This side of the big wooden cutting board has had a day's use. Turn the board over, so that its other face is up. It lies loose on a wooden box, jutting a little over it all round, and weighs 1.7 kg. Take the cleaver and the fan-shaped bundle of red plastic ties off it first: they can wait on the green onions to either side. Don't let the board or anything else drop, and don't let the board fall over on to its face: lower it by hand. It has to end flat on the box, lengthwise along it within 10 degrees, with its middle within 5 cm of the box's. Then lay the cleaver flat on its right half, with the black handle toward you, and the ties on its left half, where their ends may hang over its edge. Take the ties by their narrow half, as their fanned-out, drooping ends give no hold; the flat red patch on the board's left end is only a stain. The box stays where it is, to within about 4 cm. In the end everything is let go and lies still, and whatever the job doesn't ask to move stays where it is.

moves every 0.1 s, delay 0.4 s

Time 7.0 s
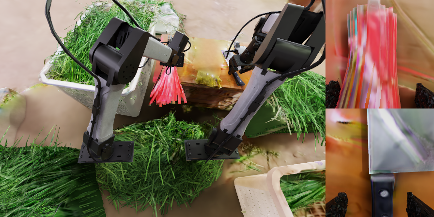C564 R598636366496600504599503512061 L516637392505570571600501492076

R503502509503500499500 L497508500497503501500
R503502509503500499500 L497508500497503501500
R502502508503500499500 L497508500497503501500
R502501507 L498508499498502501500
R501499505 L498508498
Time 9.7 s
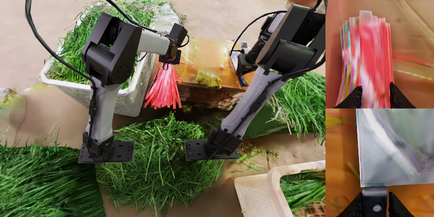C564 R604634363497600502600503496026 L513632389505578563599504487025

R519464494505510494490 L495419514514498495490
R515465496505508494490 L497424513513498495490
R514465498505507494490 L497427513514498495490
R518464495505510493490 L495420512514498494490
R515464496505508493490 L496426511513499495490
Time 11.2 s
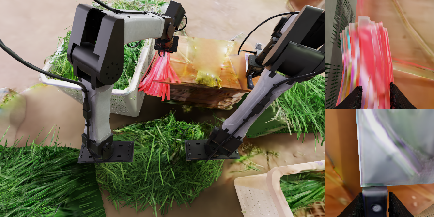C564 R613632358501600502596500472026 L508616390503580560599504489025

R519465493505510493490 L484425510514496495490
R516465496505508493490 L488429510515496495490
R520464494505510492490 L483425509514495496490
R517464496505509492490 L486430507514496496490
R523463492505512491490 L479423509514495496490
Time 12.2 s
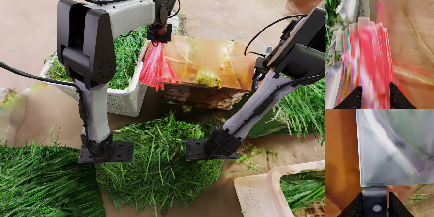C564 R620632353503600501589498455026 L500606393500580561600504495025

R526465493504512491490 L476427507515497497490
R520467495504509492490 L483431505515498497490
R528470493504512491490 L472432508515498497490
R535475489503516491490 L463432511515497497490
R532475491503514491490 L469434510515498497490
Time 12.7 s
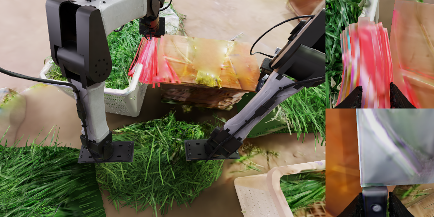C564 R626631350505600501583496445026 L492601395497580560600504499025

R534479490502515492490 L469434510515498498490
R536488489501516493490 L469435510515500498490
R543494488500518493490 L463435512515501498490
R535494489500514494490 L469437510516500498490
R536495487499514494490 L468437511516500498490
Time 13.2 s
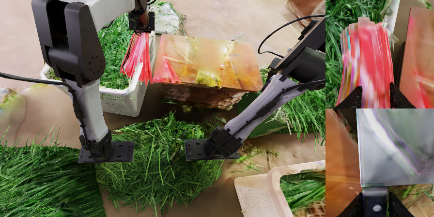C564 R633628347509600502575494434026 L481599397495580560600503503025

R538494487500516494490 L469437511516501499490
R546495488500518493490 L464436514516502499490
R548497484500520493490 L458436516517501499490
R546499481499520493490 L456443518516501500490
R543499480499520494490 L460454519515501500490
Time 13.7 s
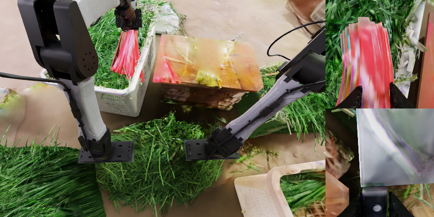C564 R644631343511599500563493423026 L468598400496581559600502504025

R540498483498519494490 L467458520514502501490
R534500486498517494490 L470469524514502501490
R527503487498516494490 L470478528513502502490
R521505488498515495490 L471482530513502502490
R518508491499514495490 L471483533515502502490
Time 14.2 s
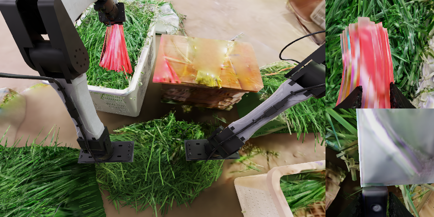C564 R659636339515599498545492411026 L451594404497579561600500505025

R517510493499512493490 L472482535517502502490
R516506494499510493490 L477476534518502503490
R516509495499509492490 L481480532517501503490
R514512495499507493490 L484486529515501504490
R512512495499506494490 L488484525514501504490
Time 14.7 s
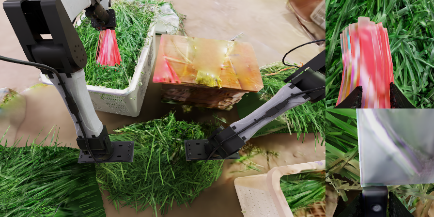C564 R664644336513599494530490405026 L440604408499581558600498505025

R512510495498505495490 L489484522514501504490
R513506496499504494490 L491484519513500503490
R513503496499503494490 L492485518513500503490
R512501496499503494490 L492487516512499503490
R512499496499503494490 L492486514511499503490
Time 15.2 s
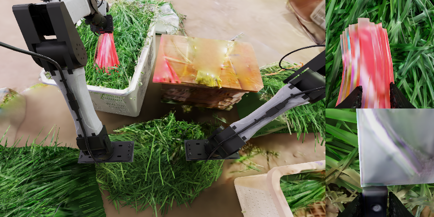C564 R665650336514599493524490403026 L434611414500579562600498503025

R511502495498503494490 L492481513510499503490
R510504495498503495490 L492476513510499503490
R510505495498503495490 L493471514511499503490
R511505495498503495490 L494469514512499503490
R510504495498502495490 L494468514512499503490
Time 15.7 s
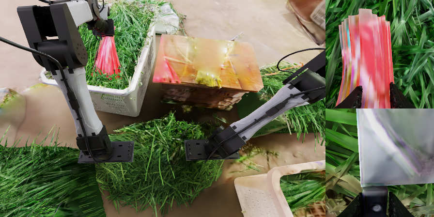C564 R666653336515599494523490403026 L434617416500578563600497503025

R510501495498502495490 L494468514512499503490
R510500495498502495490 L494470512511499503490
R510499495498502495490 L495473510509499503490
R510499495498502496490 L496476507507499503490
R510499495498502496490 L497479504505499502490
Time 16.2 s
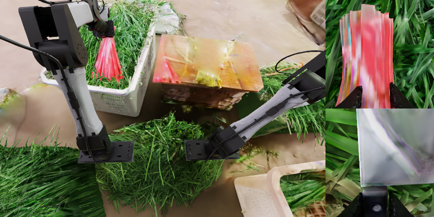C564 R666655336515599494523490403026 L433617416500577564600497503025

R509498495498502496490 L498481502504500502490
R508498496498502496490 L498483501504500501490
R506498496499502497490 L498485501503500501490
R504498497 L499491501
R503498498
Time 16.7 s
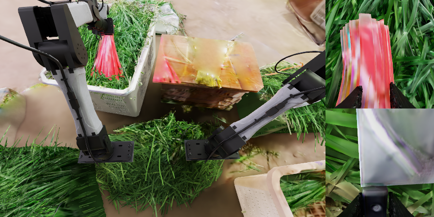C564 R666656336517598493523489403026 L432615419499574568600499502025

R502499498 L500503500
L500503500
L500503500
L500503500
L500503500
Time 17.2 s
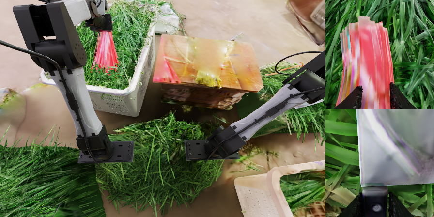C564 R668656335519598492521488403026 L432610419499571570600500502025

L500503500
R498499501 L500503500
R498499501 L500504499
R498499501 L500504499
R498498501 L500505499
R498498501 L500505499
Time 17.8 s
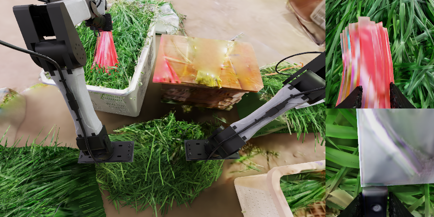C564 R669656335520598492520488403026 L432609420499571571600500502025

R497493501500499501540 L500508501
R496488502500499501540 L500511503
R492474503500500501537 L500514505
R489460505501499501507 L500518506
R481449507504500501500 L500523507
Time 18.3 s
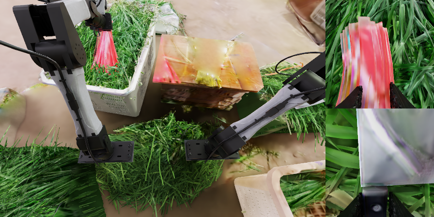C564 R669656335520598492520487403030 L432609420499570571600500502025

R475439510507500501500 L500525507
R473444509508500501500 L500522507
R462456511511500504500 L500517506
R451470514514500507500 L501513505
R447476517517500508500 L501511505
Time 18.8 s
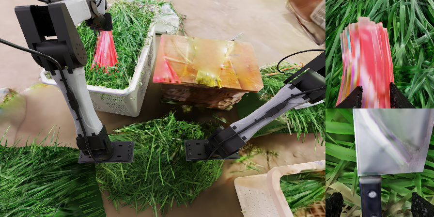C564 R668650333520597491519487403070 L432610421499571571600500502025

R450473522521500506500 L501511505
R454470526524501504500 L501511505
R454469527525501503500 L501511505
R465474527522500502500 L501510504
R464476527522500503500 L501507502
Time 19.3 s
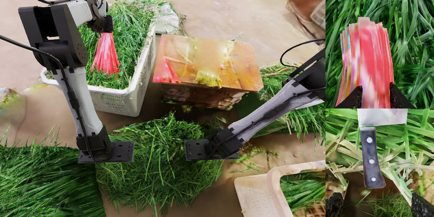C564 R656639331517598495516493402070 L432613421499572570600500502025

R461476527523500503500 L501502501
R453475524524500505500
R463475525521499503500
R464473526522499503500
R461475526523500503500
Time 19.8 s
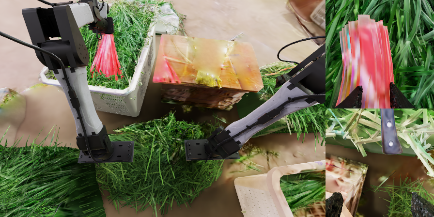C564 R640632333515598514512512401070 L432615422498571570600500503025

R451475523524500505500
R461476523521499504500
R463476525521499503500
R460480525522499504500
R449483523523498505500
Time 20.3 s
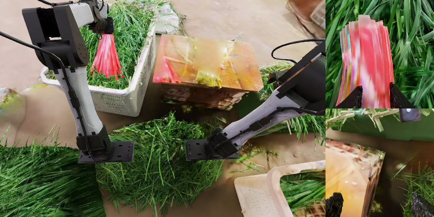C564 R626627334513595530507529405070 L432615422498571570600500503025

R460483522520498504500
R463483523520498503500
R461486524520498503500
R451490523521498504500
R461488522519498504500
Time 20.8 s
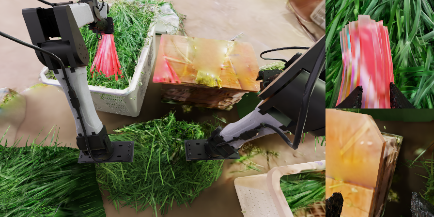C564 R610624336512589545503545411070 L432615422498571570600500503025

R463487523520498504500
R462487523521499503500
R452490522522498504500
R462488520519498503500
R467486521519500503500
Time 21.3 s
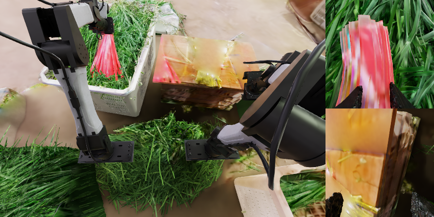C564 R596625338512582556500556417070 L432615422498571570600500503025

R465486522520501502500
R457489520520501502500
R471488516517501502500
R477488517517503502500
R479489517517503501500
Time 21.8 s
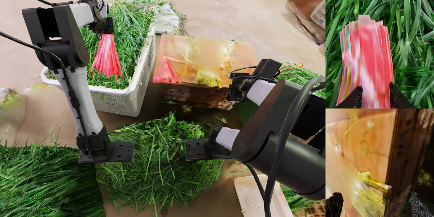C564 R581627341509573568497568427070 L432615422498571570600500503025

R474492516515501501500
R480495514513501501500
R488495514512502500500
R490499512510501500500
R492495511509500500500
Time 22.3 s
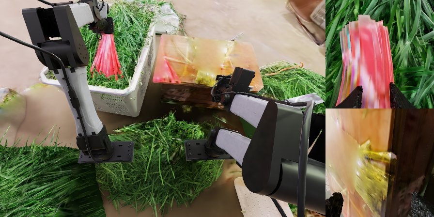C564 R568631343508565576495576435070 L432615422498571570600500503025

R493492511509499500500
R493492511508498500500
R491497509506497500500
R490500507505497501500
R490499507506497501500
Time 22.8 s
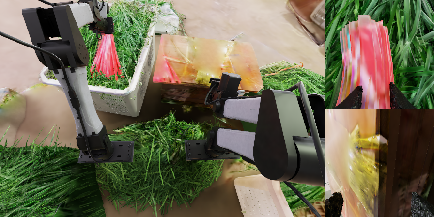C564 R564635344511561578493579439070 L432615422498571570600500503025

R490497507506497501500
R491494508506497500500
R492491508506496500500
R493491507506496500500
R493493506505496500500
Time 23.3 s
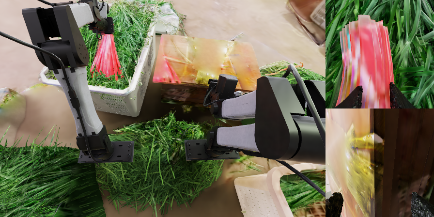C564 R563637345511560579492580440070 L432615422498571570600500503025

R493494505504496501500
R493495505503496501500
R493495504503496501500
R493496503502497501500
R493498502501497501500
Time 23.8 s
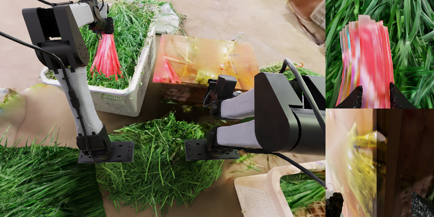C564 R563637345512558581493581442070 L432615422498571570600500503025

R495500501
R497500501
hold
hold
hold
